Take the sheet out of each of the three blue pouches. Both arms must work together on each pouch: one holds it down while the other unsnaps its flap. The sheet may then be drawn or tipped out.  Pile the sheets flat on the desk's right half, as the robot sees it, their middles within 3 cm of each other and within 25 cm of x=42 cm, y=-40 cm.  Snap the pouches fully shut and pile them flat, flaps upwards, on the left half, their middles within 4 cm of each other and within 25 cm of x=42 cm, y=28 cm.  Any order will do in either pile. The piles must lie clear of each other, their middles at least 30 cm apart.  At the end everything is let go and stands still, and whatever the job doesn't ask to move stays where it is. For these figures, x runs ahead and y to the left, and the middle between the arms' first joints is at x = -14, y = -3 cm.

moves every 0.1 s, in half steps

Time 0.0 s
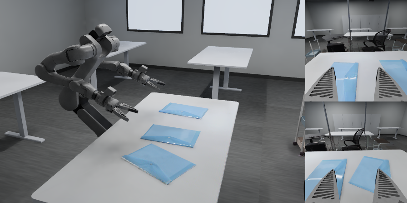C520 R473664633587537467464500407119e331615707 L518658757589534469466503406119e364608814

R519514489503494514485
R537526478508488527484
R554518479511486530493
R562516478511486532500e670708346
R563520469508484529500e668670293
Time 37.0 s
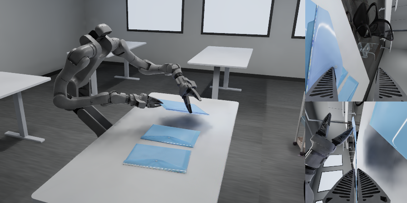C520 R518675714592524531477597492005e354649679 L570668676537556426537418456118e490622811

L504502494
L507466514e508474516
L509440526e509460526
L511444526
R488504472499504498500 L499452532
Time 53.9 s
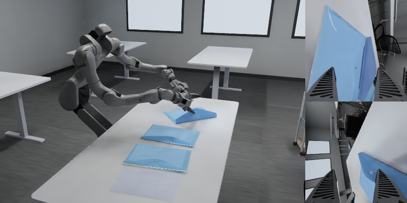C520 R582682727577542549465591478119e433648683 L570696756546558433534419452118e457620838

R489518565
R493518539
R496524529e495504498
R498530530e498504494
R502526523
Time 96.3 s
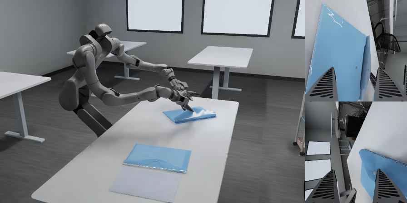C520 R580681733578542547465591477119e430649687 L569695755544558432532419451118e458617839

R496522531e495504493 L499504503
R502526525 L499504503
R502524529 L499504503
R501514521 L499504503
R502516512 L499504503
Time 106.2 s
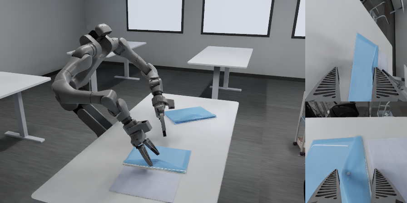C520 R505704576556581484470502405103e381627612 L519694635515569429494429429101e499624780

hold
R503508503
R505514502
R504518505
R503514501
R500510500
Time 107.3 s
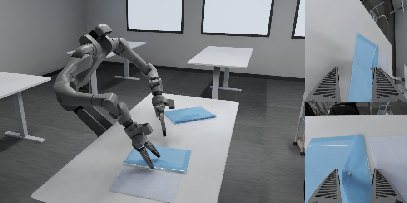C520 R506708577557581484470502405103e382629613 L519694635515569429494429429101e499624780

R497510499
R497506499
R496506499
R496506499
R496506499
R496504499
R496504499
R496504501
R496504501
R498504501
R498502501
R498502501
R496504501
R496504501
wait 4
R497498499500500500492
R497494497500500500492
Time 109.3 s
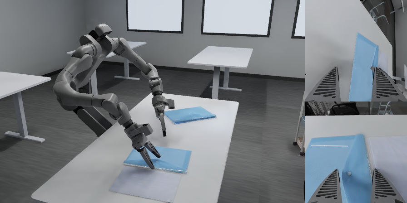C520 R507708576557581484470502405098e382629613 L519694635515569429494429429101e499624780

R495496498500500500484
R497498499500500500484
R499498503500500500484
R499500504500500500486
R499500504500498500492
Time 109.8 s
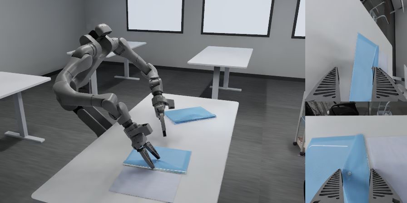C520 R506708576557580483470502405084e381629613 L519694635515569429494429429101e499624780

R499500504502498499492
R505496526502496499492
R511492547500494500490
R515494565500492500490
R517498572504490501490
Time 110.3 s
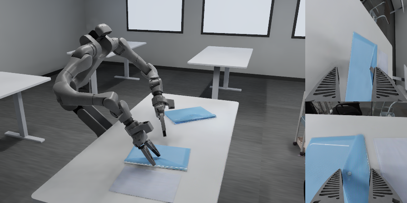C520 R507708583557581485474500403083e381629613 L519694635515569429494429429101e499624780

R518498574504490501490
R520496574504490499490
R514496552506494498490
R511496547506496498490
R510498552504494499490
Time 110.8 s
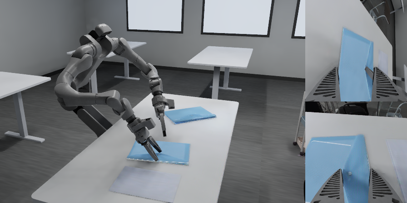C520 R510707594558581488480500402081e382631614 L519694635515569429494429429101e499624780

R513498553504494499490
R508498535504496501490
R508498533504496501490
R506500534504496501490
R506500536506496498490
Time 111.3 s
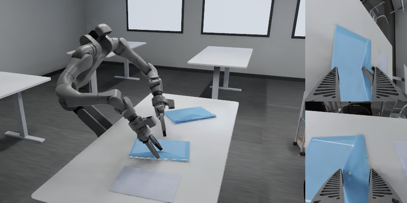C520 R512707600558581489483500402081e383633615 L519694635515569429494429429101e499624780

R505500532506496498490
R504502528e505512509
R503502527e507512508
R502504523503498501490
R501504521
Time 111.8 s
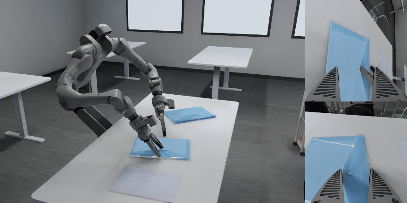C520 R513707603559580491484501401081e384634616 L519694635515569429494429429101e499624780

R500504519
R498504518
R497504516
R497504516
R497504514
R497504514
R497504514
R497504514
R497504514
R497504514
R497504514
R497504514
R497504514
R497504514 L504508492500502500500
R497504514 L506516487500506500500
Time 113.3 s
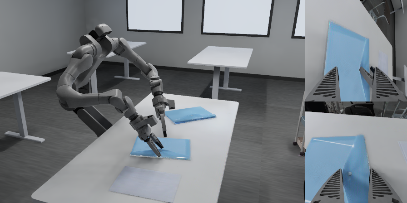C520 R513707604559580491484501401081e384635617 L520695634514569429493429430101e499624779

R497504514 L502514489500506500500
R497504514 L502512493
R497504514 L497512492500504500500
R497504514 L498512494
R497504514 L499508496
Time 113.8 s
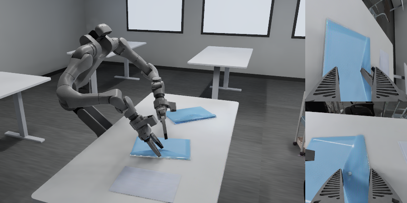C520 R513707604559580491484501401081e384635617 L520698632513569429492429430101e500623777

R497504514 L499508496
R497504514 L497510497e505492496
R497504514 L497510499e505494496
R497504514 L505508502
R497504514 L503510503
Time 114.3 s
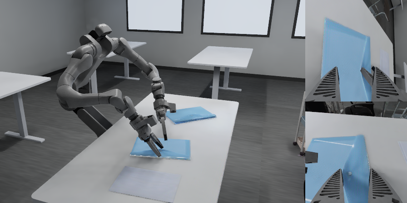C520 R513707604559580491484501401081e384634617 L520699631512568428491429431101e500623776

R497504514 L501508504
R497504514 L501508504
R497504514 L501508504
R497504514 L501508504
R497504514 L501508504
R497504514 L499508504
R497504514 L499508504
R497504514 L501508504
R497504514 L501508504
R497504514 L499508504
R497504514 L499508504
R497504514 L501508504
R497500514509496501490 L499508504
R497498514515496499490 L499508504
R498496511519498500490 L501508504
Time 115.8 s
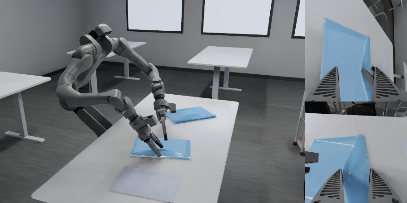C520 R513707604560580496485506401081e384633616 L520699631512568428491429431101e500623776

R498494511519500500490 L499508504
R495494510519500500490 L499508504
R495494510518500498490 L499508504
R498496511513500500490 L499508504
R498498511506500500490 L499508504
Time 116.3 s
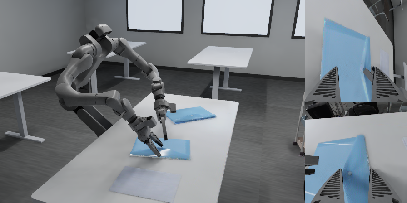C520 R513706604561579504485516402081e384632614 L520699631512568428491429431101e500623776

R498500513 L499508504
R498500513 L499508504
R498500513 L499506504
R498500513 L499506504
R498500513 L499506504
R498500513 L499506503
R498500513 L499506503
R498500513 L499506504
R498500513 L499506504
R498500513 L499506503
R498500513 L499506504
R496496512504498501524 L500496500
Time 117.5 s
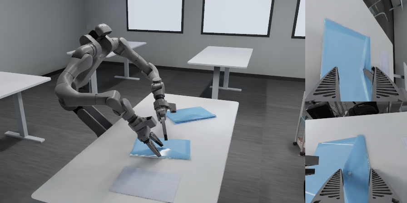C520 R513706604561579504485517403084e383631614 L520699631512568428491429430101e500623776

R494492513504498501524 L499484496
R473484514504500501516 L495476485503502501500
R455476516 L494468472
R436486523 L491470450502500499500
R431492527 L483476434506500498500
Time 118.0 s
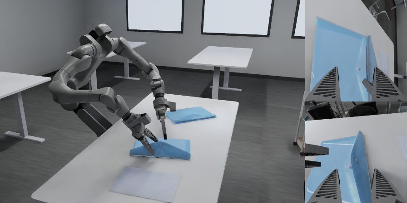C520 R504700604561579504485517403102e374628615 L519696626512571431491432428101e501620769

R429494527 L477476423
R428492530506500500500 L479476423504500499500
R427494533512504498500 L480480426506500498500
R425498529515506499500 L481476422504502499500
R426496520516508496500 L483482423
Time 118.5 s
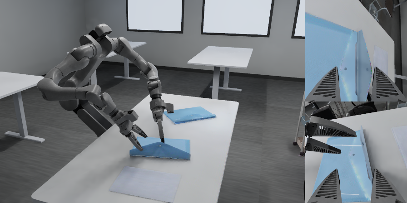C520 R488696608563577508482524405102e358627622 L515693609513575435491435424101e498616749

R430492517517510494500 L479490425502502499500
R428494517521512493500 L480516439
R430490517521514493500 L483534453
R458494508513508495500 L490524478
R467494508511508496500 L494502489
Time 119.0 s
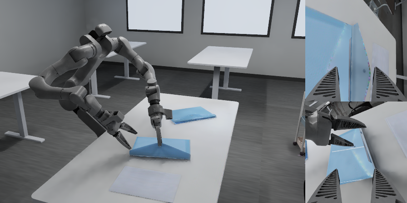C520 R473694611568572513476539411102e344627634 L512698598512575435491436424101e493612736

R465486502513510493500 L498496494
R462488507513508493500 L499496496
R480492505507504495500 L499494496
R484492502505504496500 L499494496
R485488499505506496500 L499496496
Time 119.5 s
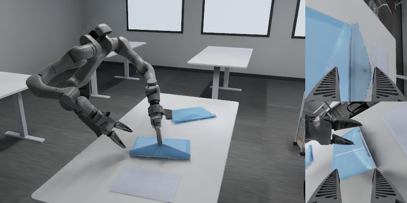C520 R466692612571569515473547416102e338626640 L512698598512575435490436424101e493612736

R482490498505506496500 L499496496e506488498
R488490502505504496500 Le506486498
R490490501503502497500 L506494500
R494488500503502497500
R494490500503502497500
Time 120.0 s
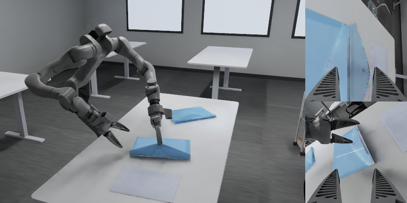C520 R462691613573567516471550419102e335625643 L512697597512575435489436424101e493610736

R494490500503502497500 L499504503
R494490500503504497500
R497492499
R502492499
R506490500
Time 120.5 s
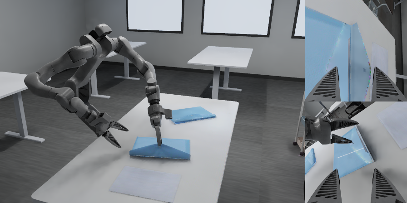C520 R460691613573566515470552420102e334625645 L512698598512575435490436424101e493610736

R506490500
R506490500
R506490500
R504494501
R503496501
R503496501
R503496501
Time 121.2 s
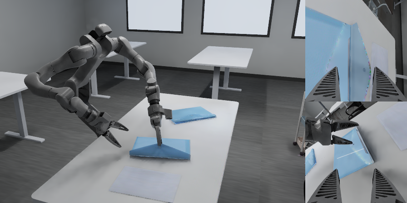C520 R461690612574566515470552420102e334625645 L511698598512575435490436424101e493610736

hold
hold
hold
R499494504504502494460 L502500506500498500460
R499488509509506488460 L502500512500498500460
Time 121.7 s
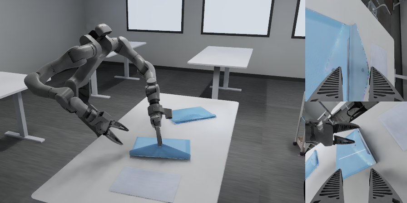C520 R462688614576563516471555421071e334625647 L512697598512575434490435424070e494610737

R494492506511510490478 L503506520500500500460
R491496505511510490500 L503506520500500500460
R493492509511510490500 L505504520502498499460
R492494507511512490500 L505504520502498499476
R496490512513510489500 L504502518500498500492
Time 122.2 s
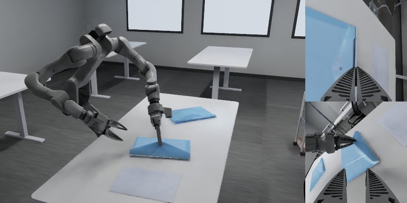C520 R461686615583553515471565430060e331627656 L512697602512575435491435424001e496612742

R496488512512510487500 L507504519
R504490524512510487500 L511478526496496501500
R511494536511510490500 L518452532493494505500
R516488545511510490500 L522444539492494507499e529498564
R518486545513510489500 L522448543491492510500e528498566
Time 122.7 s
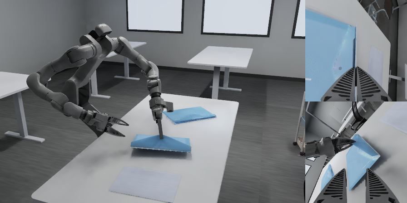C520 R463682624589543513473575439060e330628668 L514688609512572431497431428001e500614753

R518488545512510487500 L530448549488490508500
R517488543510510488500 L530454553486490509500
R515490541511510490500 L527466558488490513500
R513496542509510490500 L528470560486488514500
R514498540507510491500 L529472562486488514500
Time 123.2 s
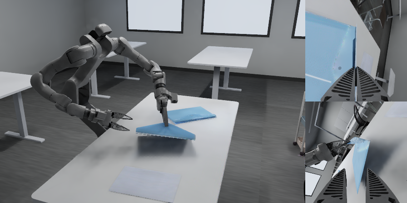C520 R469678636595531509478584451060e331629682 L521674621512563423510422438001e503617772

R514494540509510490500 L527476563486488514500
R515494541509510490500 L529474562484488514500
R512496540507508491500 L526478561486490514500
R506500521504506494500 L515494541493494509500
R517510507 L500504517
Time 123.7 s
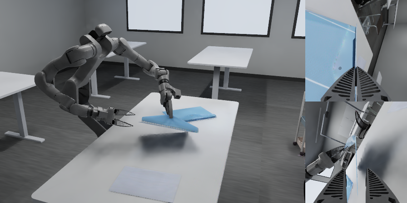C520 R473676644597522505482590459060e333628693 L527668633513555418523418448001e501619788

R531516504 L494504502
R536516500
R532516501
R527514503
R515512501
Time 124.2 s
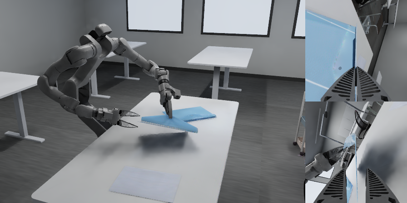C520 R480677644598522504482590460060e337633693 L527669633512555417523417448001e501619788

R511512502 Le505490502
R512514504 Le507490502
R514512503 L507496502
R511512502 L504498501
R512514504
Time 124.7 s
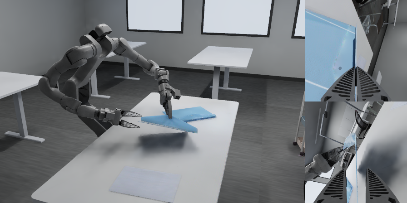C520 R483678644598522504482590460060e339635692 L527669633512555417523417448001e501618789

R512514504
R510512503
R505512502
R501512504
R499512504
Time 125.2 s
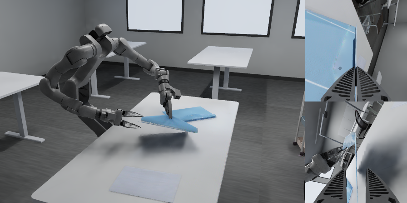C520 R484678644598522504482590460060e340636692 L527669633512555417523418448001e502618789

R499510504
R499510503
R501506502
R501504502
hold
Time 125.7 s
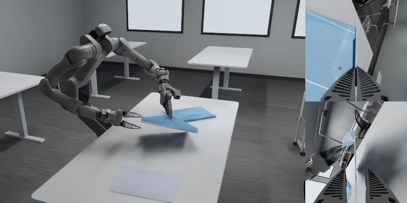C520 R484679645597523504481589459060e340636692 L527669633512555417523418448001e502618789

hold
hold
R500502500498498501495
R502502499500498500495
R502500499500498500490
R502498499499498498490
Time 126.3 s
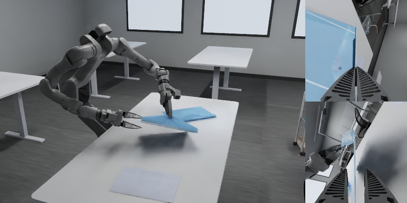C520 R485680645597523506481589458048e340637691 L527669633512555417523418448001e502618789

R502498499499498498490
R504502499500500500490
R503502497500500500490
R502500499500500500490
R500500500500500500490
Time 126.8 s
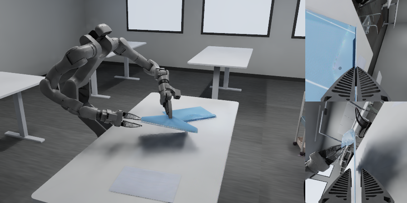C520 R485680645597523506482589458026e341637690 L527669633512555417523418448001e502618789

R500500500500500500490
R500500500500500500490
R500500500500500500491
R500500500500500500493
R500500500500500500495
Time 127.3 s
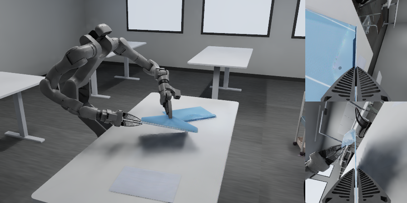C520 R485680645597523506482589458007e341637690 L527669633512555417523418448001e502618789

R500500500500500500495
R500500500500500500495
hold
R501498497502500499500 L500498500500500500540
R501496497504500501505 L500494500500500500540
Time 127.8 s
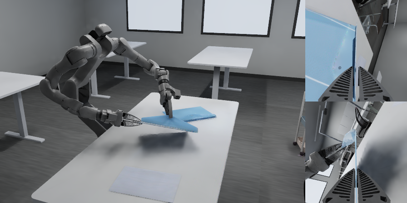C520 R485680645597523506481589458005e341637690 L527668633512555417523417448025e502618788

R501494496508502499500 L500492500500500500540
R501492496508502499500 L501494502500500500540
R503486490520504501500 L502484476501498497540
R504480488532508501500 L503472448501496497540
R504478488534508501500 L503464431499496498540
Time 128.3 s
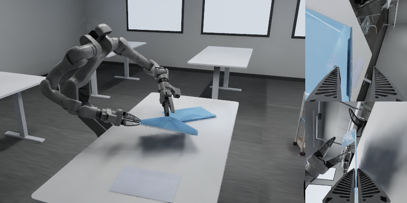C520 R485678643597524506478594474005e342639689 L527664627513555418524418448100e503617782

R503480486534508501500 L505464430499494498527
R503480486534508501500 L505466430501494497511
R503480486532508501500 L502464429
R501486491520504501500 L503478427
R501490497506502500500 L503494427
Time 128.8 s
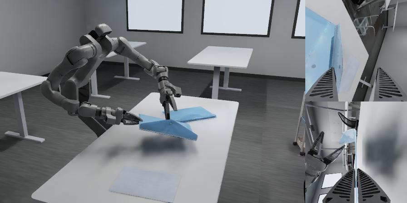C520 R485676640597525506475597497005e343640688 L528659610516556419525418449118e504614765

R502492499 L503502425
R503490501 L500500423
R502492499 L495512427
R502494499 L492522431
R500494500 L488538443
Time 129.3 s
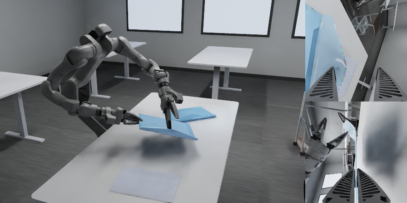C520 R485675640597525506475597498005e343640688 L529663593517556419525418449118e501609748

R500496500 L484548450
L487532475
L489508493
L502472512
L511448524
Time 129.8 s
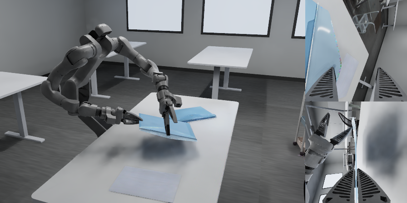C520 R486675640597524505476597498005e344640688 L527664590516556418525418449118e499609744

L516450522e511502524
R490514478499508492500 L505458532e510512533
R482530455499518485500 L493464545
R474554446498524488500 L498462554
R474550446497526486500 L501462555
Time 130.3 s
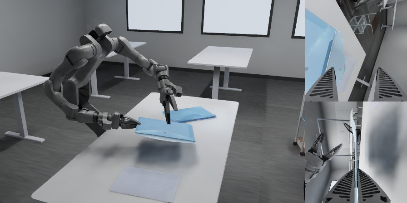C520 R482679631599513493487599500005e346641694 L527652600516555418524417449118e503610754

R475548447497524486500 L504472560502496499500
R475548447498524488500 L508480565
R479546452498522488500 L514494563e515494559
R484540461499518490500e515510499 L515506554501496497500e514490552
R489534470497514492500e507508491 L518504545
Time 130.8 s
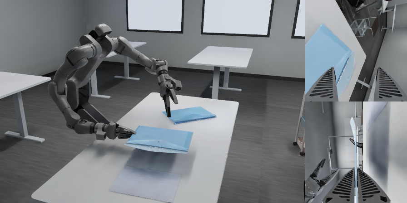C520 R476687619596500473500600501005e352643698 L529648614519556419525418449118e506610767

R494522483497506497500 L509500526
R501512497 L507504521
R504506505 L506506521e507486521
R504506505 L504506522e510480522
R504506505e488496491 L511500519501498497500
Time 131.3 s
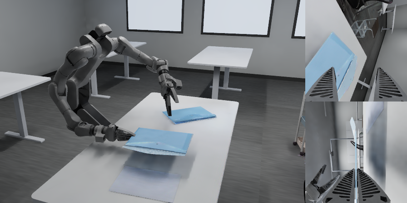C520 R476689617596499471501600501005e352643697 L531649619519556419525418449118e507608773

R501504504e486494490 L509500514
R496502499 L504502511
L505504513
L502504512e505486513
L500504511500498500500e506484511
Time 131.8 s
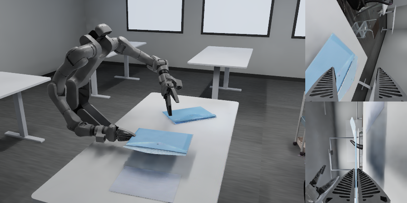C520 R476690618596500472500600500005e351643696 L531650622520556420525418449118e508607775

L507496508
L503498503
hold
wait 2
R500500500516500496500
R500500500533500492500
